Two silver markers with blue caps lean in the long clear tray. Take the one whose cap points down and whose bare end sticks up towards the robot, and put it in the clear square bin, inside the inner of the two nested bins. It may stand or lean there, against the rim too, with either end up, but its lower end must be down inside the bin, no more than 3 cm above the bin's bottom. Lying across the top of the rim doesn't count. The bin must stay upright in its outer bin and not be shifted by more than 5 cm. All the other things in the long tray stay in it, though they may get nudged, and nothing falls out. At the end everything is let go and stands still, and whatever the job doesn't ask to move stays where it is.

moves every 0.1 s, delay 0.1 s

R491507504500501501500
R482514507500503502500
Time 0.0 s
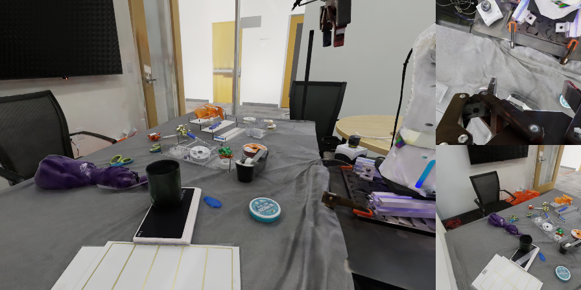C522 R580495403520598506485509401088e678426354

R470522511501505503500
R463528514501507503500
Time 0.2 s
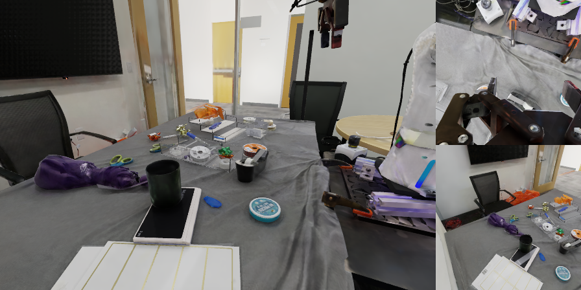C522 R578497404518598506485509402088e676425354

R462530515500508503500
R461531516500509504494
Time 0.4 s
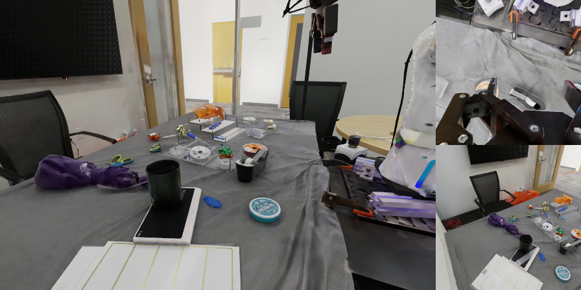C522 R573500405517598507483510402088e673423356

R460531517500511505494
R459531517500512505495
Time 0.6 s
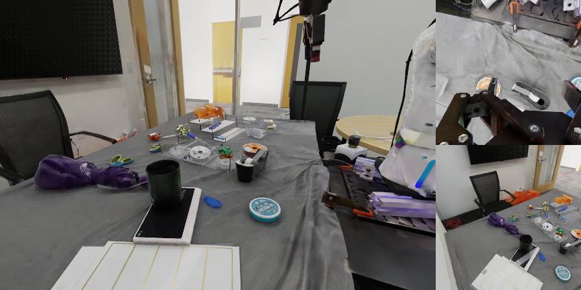C522 R568505407515599507479510403085e668420357

R470522513499510504500
R469522513499510504500
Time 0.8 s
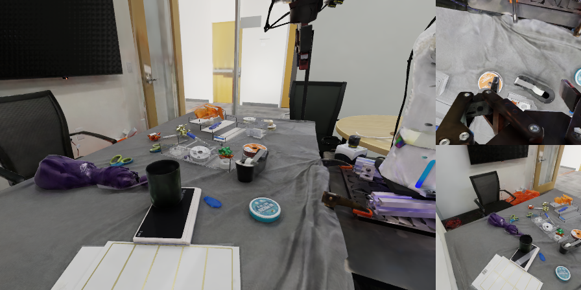C522 R563509409513599507475510404082e663417359

R466522514500511506500
R460524516500512507500
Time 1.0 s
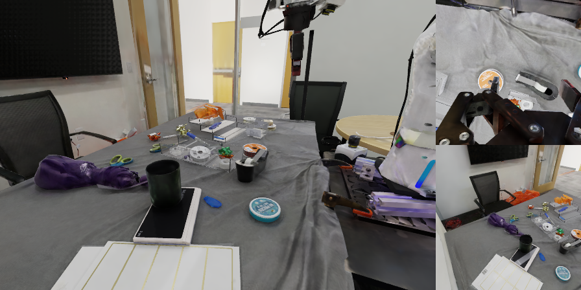C522 R559513411512599507471510405082e658415361

R469518513500510505500
R468520514500510505493
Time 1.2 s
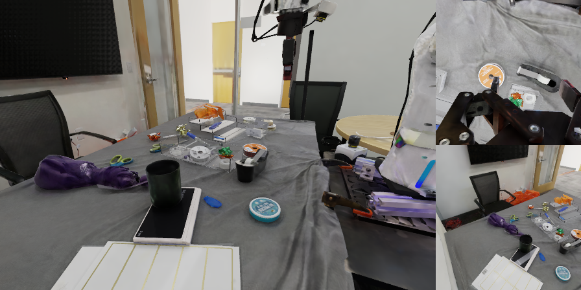C522 R554516413509599507467509406082e654414362

R464522515500511505493
R459525517501513507494
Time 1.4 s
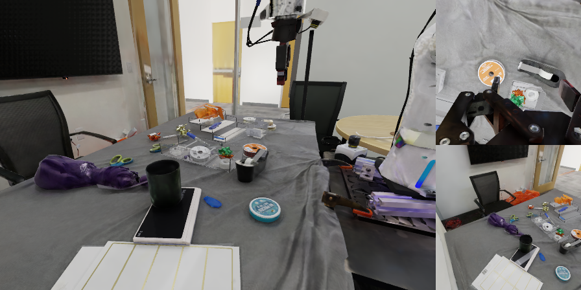C522 R551519414507600507463509408078e650412364

R468519514500511505500
R467521514500511505500
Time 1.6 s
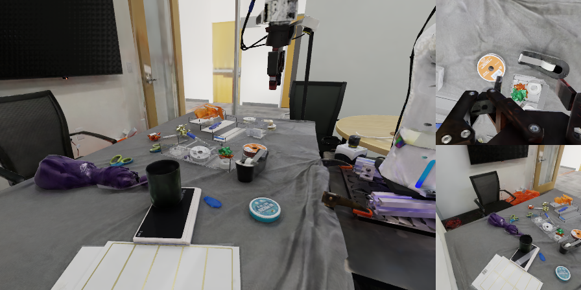C522 R546523416504600507458508410075e645411366

R464522515500511505500
R459525517501512506500
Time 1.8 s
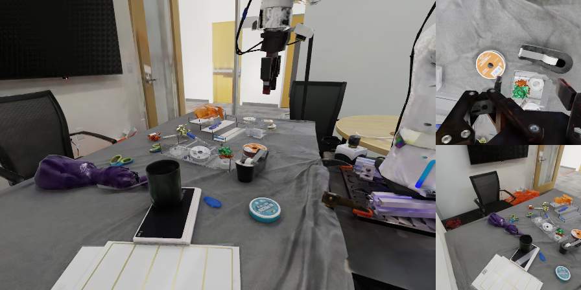C522 R542526417502600507454507411075e640411368

R467520514501510505500
R465523514500510505493
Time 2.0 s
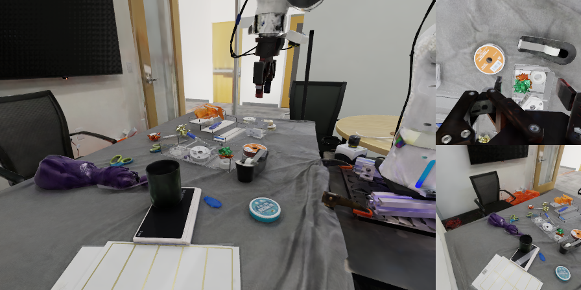C522 R538529419499600508450507414075e636410370

R463524515501510505493
R459527517501512506495
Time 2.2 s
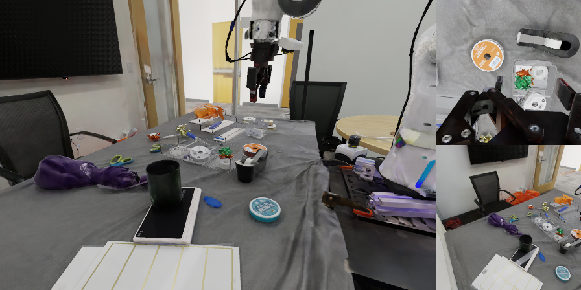C522 R534533421498600509446506416071e630410372

R467521514500509504500
R466524514500509504500
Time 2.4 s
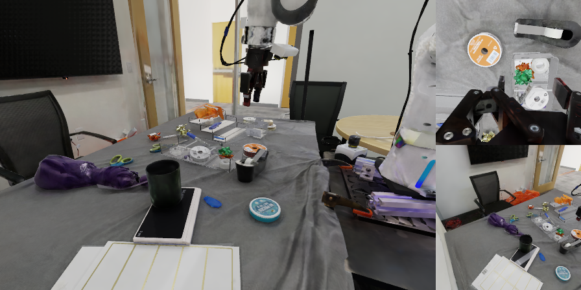C522 R529536422495599509442505418068e625411374

R463525516501509505500
R459528517501510506500
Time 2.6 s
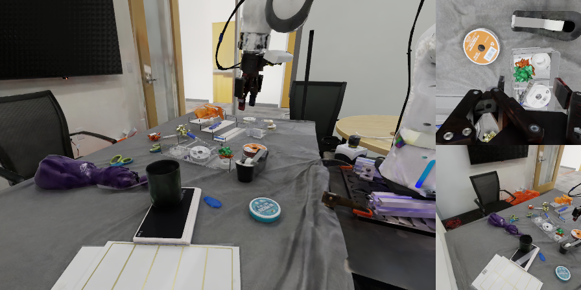C522 R525540424494599509440504420068e620411376

R467522514501508504500
R467525515501507503500
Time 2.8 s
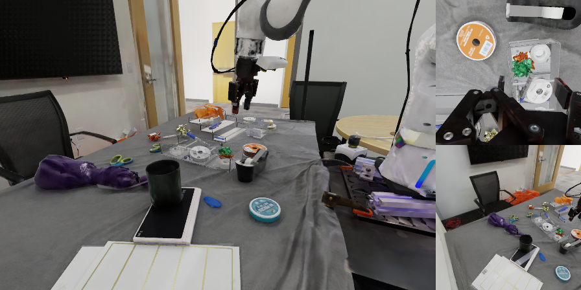C522 R520543425492599510436502423068e615413379

R465527517501507503500
R463528518502507504500
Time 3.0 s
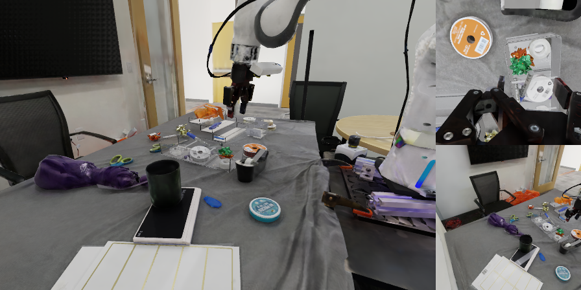C522 R517547426491599510434502425068e610414381

R468524516502505503500
R472523514501504502500
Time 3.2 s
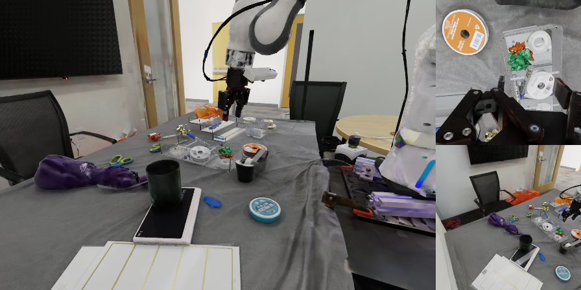C522 R513551428489599511432501427068e605416383

R475520512
R477517511
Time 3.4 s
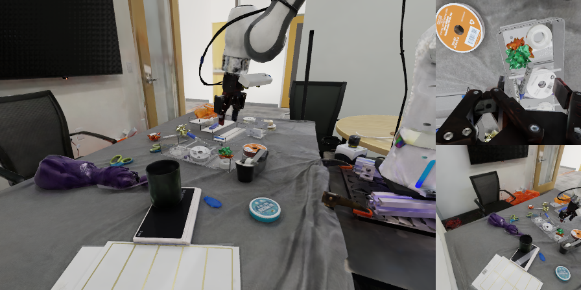C522 R510554429489599511431501428068e601418385

R479515510
R482513509
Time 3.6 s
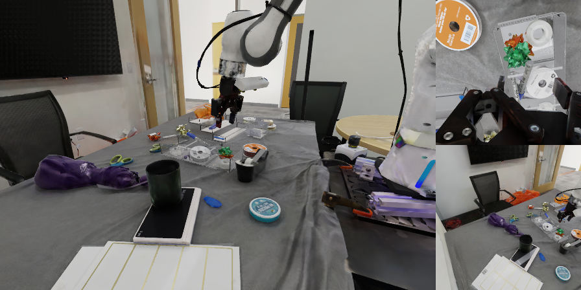C522 R507557430489599511430501428068e598420387

R484511508
R486509507
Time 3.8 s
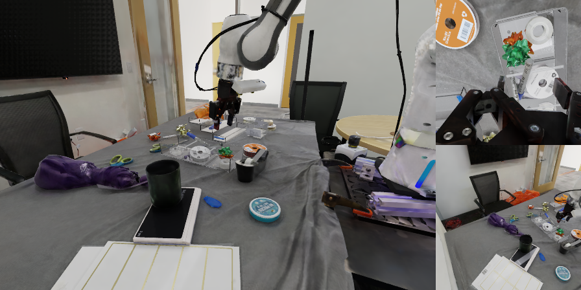C522 R506559431489599511430501428068e595421388

R486508507
R487507507
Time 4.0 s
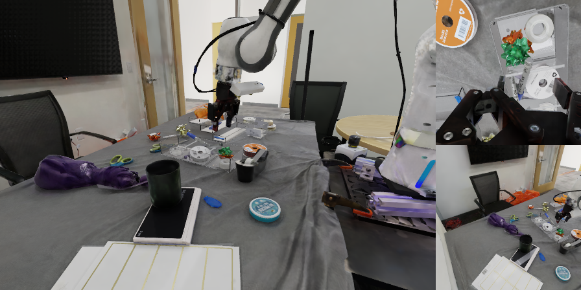C522 R505560431489599511430500428068e594422388

R487507506
R489505505
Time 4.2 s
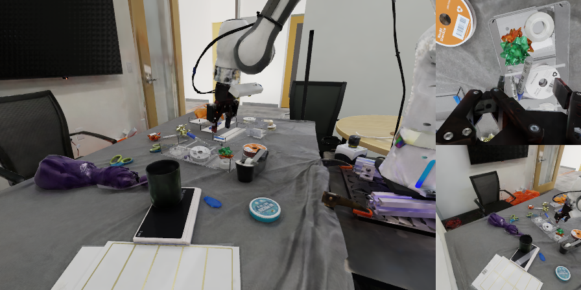C522 R504561432489599511430500428068e593423389

R491503505
R492501504
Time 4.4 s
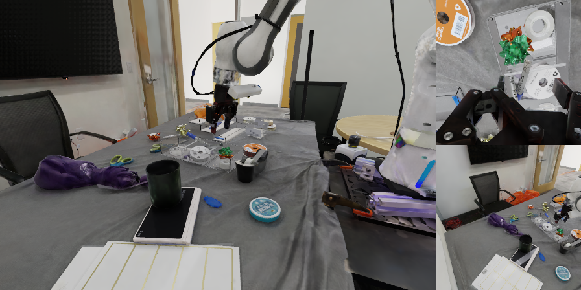C522 R503562432489599511430500428068e592424389

R493499504
R493499503
